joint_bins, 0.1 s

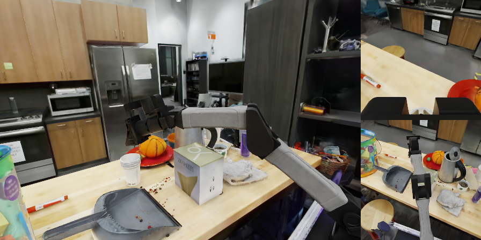R joints 26 142 138 -16 2 1, 626 296 178, 86 37 -34, 40 -92 0, 6. Camera 5 548 449, 74 -62 -27, -65 -76 -4

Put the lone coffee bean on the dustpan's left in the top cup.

128 128 127 128 127 127 0
